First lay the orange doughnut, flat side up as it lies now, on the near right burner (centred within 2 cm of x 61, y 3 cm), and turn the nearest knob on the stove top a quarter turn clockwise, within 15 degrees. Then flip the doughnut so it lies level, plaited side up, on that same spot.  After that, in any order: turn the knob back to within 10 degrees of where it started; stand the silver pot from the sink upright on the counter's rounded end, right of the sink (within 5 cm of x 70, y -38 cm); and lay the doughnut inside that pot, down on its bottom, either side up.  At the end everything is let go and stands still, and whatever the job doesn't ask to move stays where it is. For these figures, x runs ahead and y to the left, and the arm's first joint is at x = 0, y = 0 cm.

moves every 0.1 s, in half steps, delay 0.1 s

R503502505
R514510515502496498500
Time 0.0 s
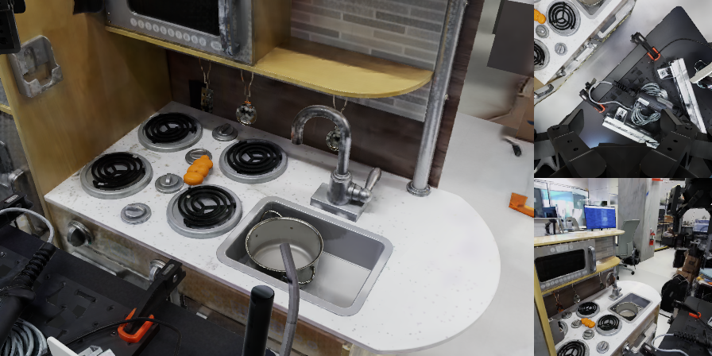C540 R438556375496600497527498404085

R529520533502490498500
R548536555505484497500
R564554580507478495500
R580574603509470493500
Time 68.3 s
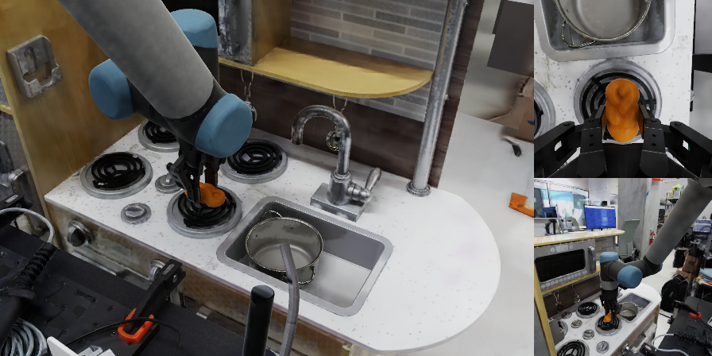C540 R470659440500600500442500418035

R502496500
hold
hold
hold
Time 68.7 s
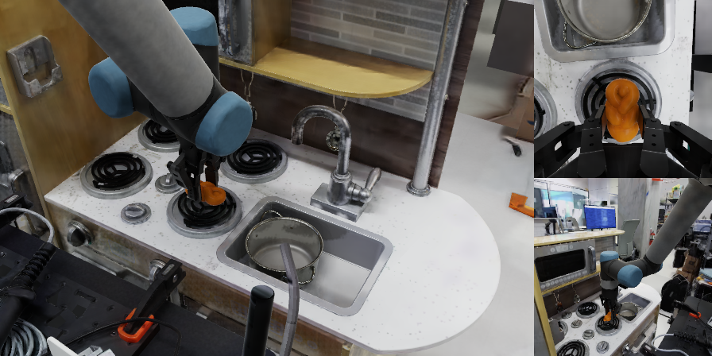C540 R470658440500600500443500418035

hold
R541506485500516500490
R633518447500554500490
R717530403500590500490
R700530410500582500490
R693532405500580500490
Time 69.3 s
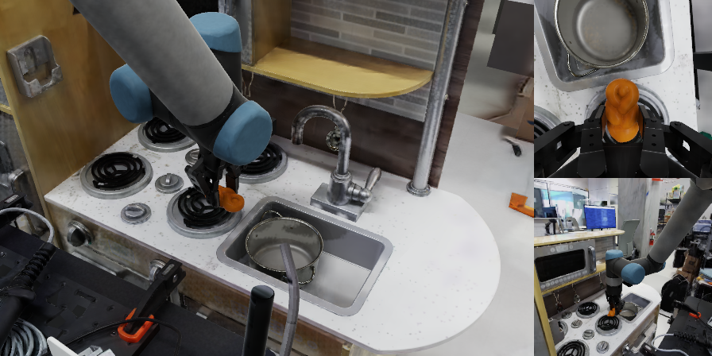C540 R487659433500600500426500433035

R629526431500554500490
R583520455500536500490
R545514473500520502490
R522510488500510502490
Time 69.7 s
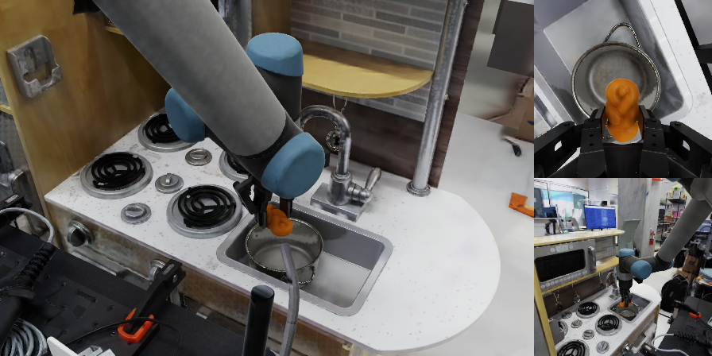C540 R502661425501600500413501451035

R511508494
R504508499
R502508500
R500506502
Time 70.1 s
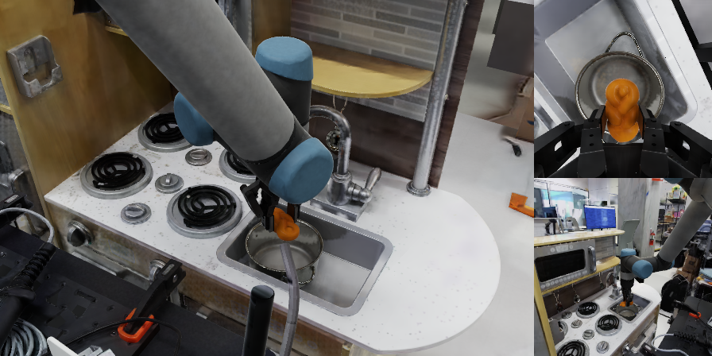C540 R503662424500600500412500453035

R498504502
hold
hold
hold
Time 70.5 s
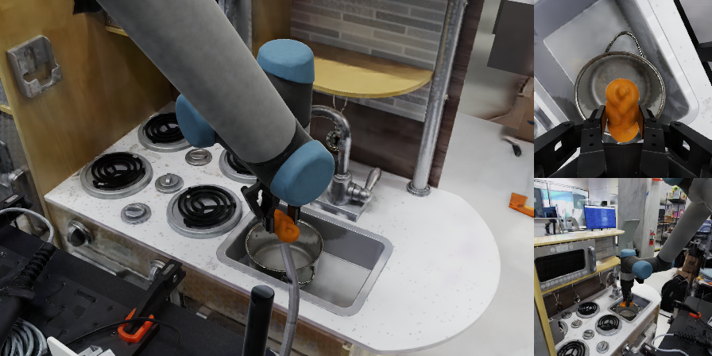C540 R503663424500600500412500453035

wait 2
R502508498500506498490
R505520495500512498490
R507532493500518500490
R508540489498522500490
R508546489498522500490
R510546491498518500490
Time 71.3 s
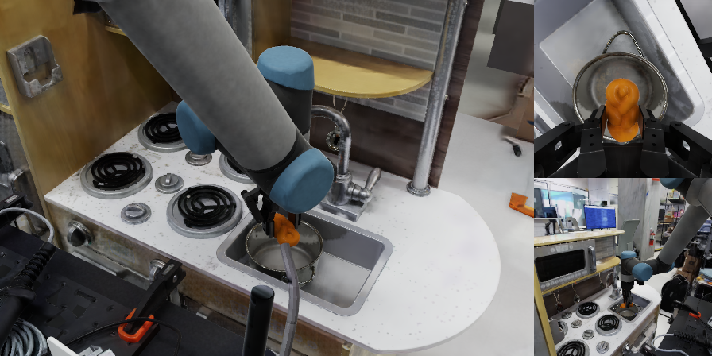C540 R503666424500600500409500459035

R509546493500516500490
R509544493500512500490
R507538493500510500490
R507536495500508500490
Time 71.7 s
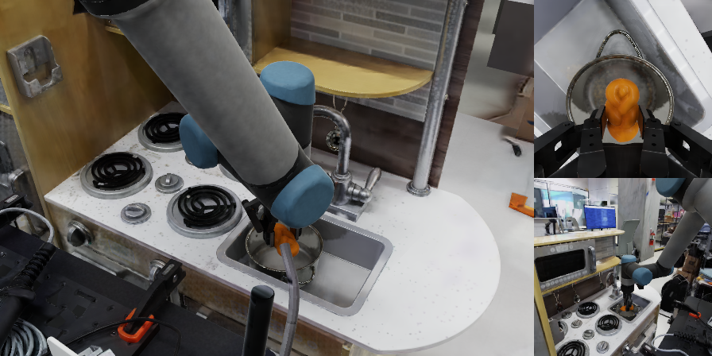C540 R504672424500600500406500465035

R505532497500508500490
R505530497500506500490
R504528499500506500490
R504526499500506500490
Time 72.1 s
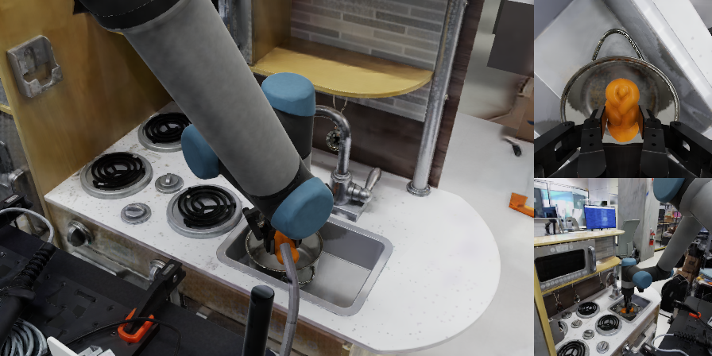C540 R504675423500600500406500467035

R504522499
R504520499500506500490
R504518499
R504516499
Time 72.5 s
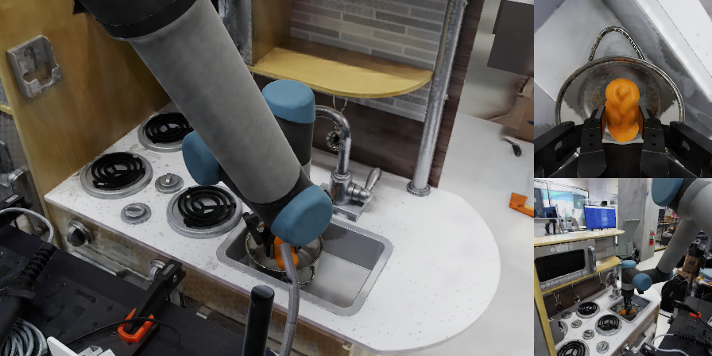C540 R504678423500600500405500469035

R504516499
R504514499500504498490
R504514499
R504512499
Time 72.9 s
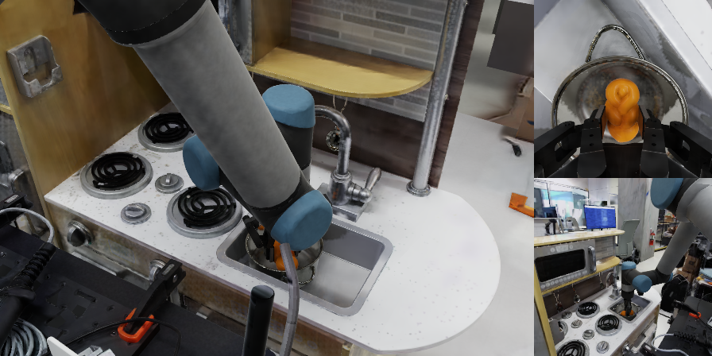C540 R504680423500600500405500470035

R504510499
R504510499498504500490
R504510499
R505510497
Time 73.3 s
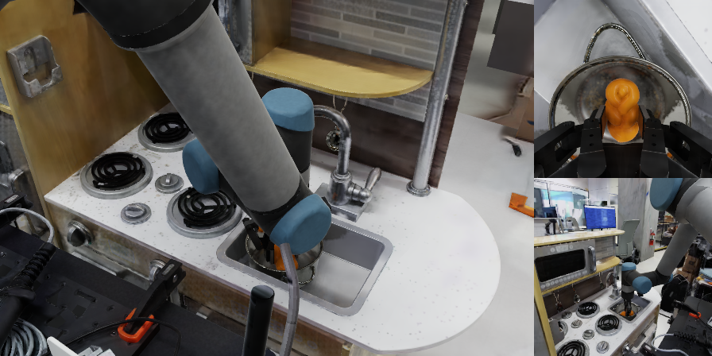C540 R504681423500600500404500471035

R503510496
R503510496
R503510496
R505508497
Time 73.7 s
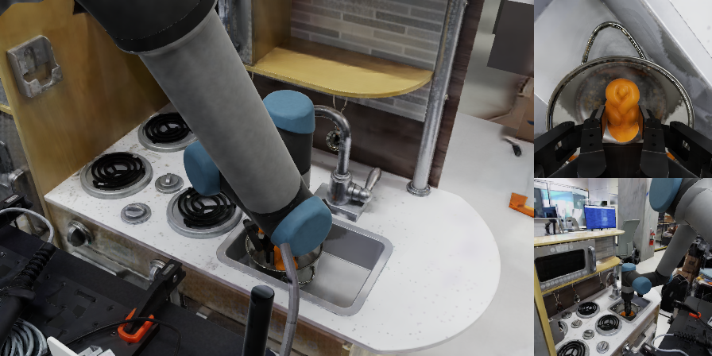C540 R504682423500600500404500472035

R505508497500502500490
R505508497
R504506499
R504504499
